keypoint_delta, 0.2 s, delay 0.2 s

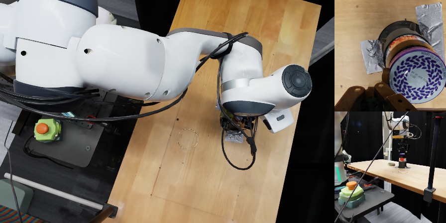R 257 810 179, 0 100 2, 31 -2 95, 66. Camera 949, 0 98 22, 100 0 0

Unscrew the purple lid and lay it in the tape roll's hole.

R499480503514497532487501456
